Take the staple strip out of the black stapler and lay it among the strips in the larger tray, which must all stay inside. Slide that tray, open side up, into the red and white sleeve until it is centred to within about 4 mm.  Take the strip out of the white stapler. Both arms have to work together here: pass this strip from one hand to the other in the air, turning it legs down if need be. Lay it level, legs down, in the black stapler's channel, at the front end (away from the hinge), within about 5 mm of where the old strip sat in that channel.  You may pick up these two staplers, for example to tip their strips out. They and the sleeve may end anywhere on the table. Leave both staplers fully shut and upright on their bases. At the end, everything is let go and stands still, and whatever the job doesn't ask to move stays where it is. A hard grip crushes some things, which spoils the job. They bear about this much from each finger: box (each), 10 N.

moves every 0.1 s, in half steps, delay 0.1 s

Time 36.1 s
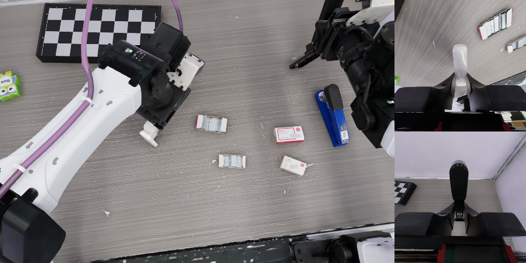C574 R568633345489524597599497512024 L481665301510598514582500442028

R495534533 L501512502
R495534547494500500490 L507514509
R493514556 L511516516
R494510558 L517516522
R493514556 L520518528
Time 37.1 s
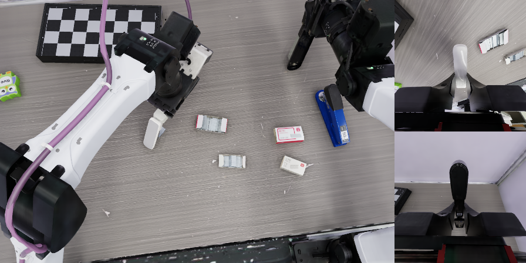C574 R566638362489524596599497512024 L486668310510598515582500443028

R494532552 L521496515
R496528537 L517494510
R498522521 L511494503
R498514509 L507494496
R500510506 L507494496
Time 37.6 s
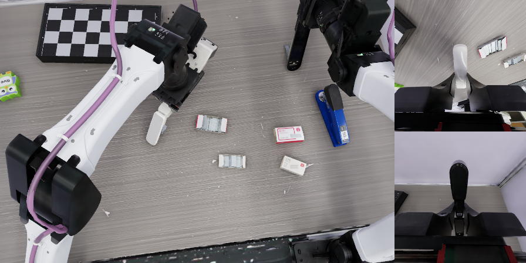C574 R565642369489524596599497512024 L488669313510599514582500442028

R502504485 L496494480
R504496462 L484494465
R508490440 L473492449
R510484418 L465490443
R510480412 L470478454505500496490
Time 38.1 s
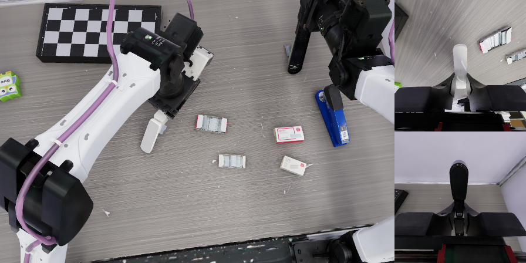C574 R565642365489525596599497512024 L485670307508599511582500442028

R511480414 L475466463509500493490
R511490414 L484442480510500493490
R511500414 L492420494510500493490
R510492424 L491410507512498492490
R507482436 L487406512514496492490
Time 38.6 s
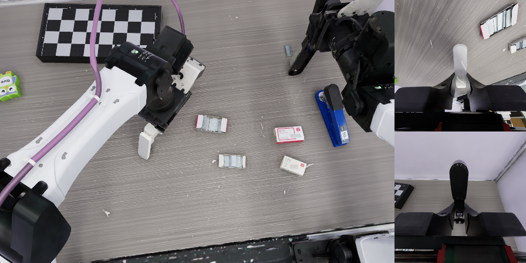C574 R567637351489524596599497512024 L481666301508599511582500442028

R506462455 L467418536523488487490
R505450465 L447432561534478482490
R486456479491494496490 L432444584543472477490
R467456493488486495490 L430456597549468476490
R433466506483474492490 L440460602551470475490
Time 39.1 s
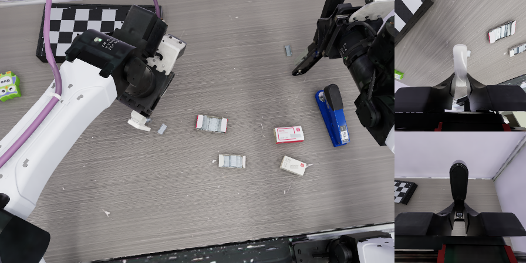C574 R568630345489526596599497513024 L473659308512596524587502451028

R408486512476462490490 L448460610555470474490
R384514516469452486490 L449460612557470475490
R379538513464448483490 L447458615559468475490
R381548507462448482490 L451460607564468476490
R385540503464448481490 L456460602567468479490
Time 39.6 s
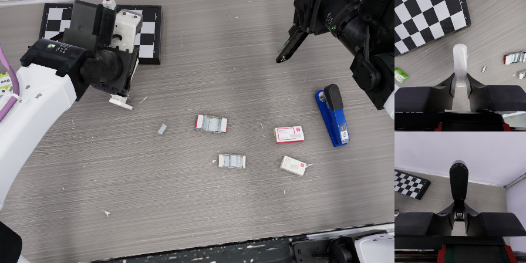C574 R552624352470536588594496533024 L460661324513587547595502470028

R384536502465448481490 L470458585556478484490
R385538497467448480490 L475460574541486491490
R397548490469448478490 L480464555527492494490
R410556482469448478490 L488472539519494495490
R433554475474460480490 L496476528515496496490
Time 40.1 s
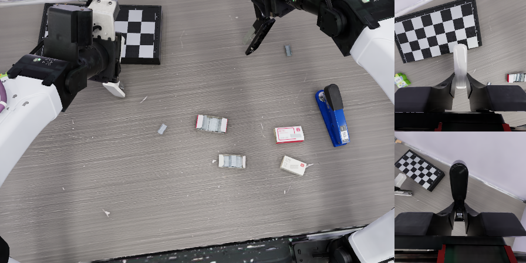C574 R531628358452552570581496558024 L455659334513575565598500480028

R451544472482474486490 L499478525513498496490
R470530469487484491490 L499478525513498496490
R480514472492488494490 L498480523513498496490
R486506479495490495490 L498480521512498497490
R489504482497490497490 L498484515510498497490
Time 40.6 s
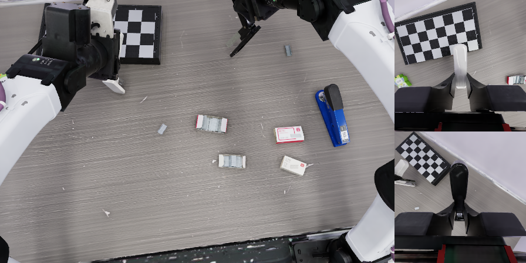C574 R525634357448560560574497567024 L455658336513573567598500481028

R489504484497492497490 L498490509506498498490
R487504485497492497490 L501494504
R490504486497492497490
R490502488498494499490
R494502493
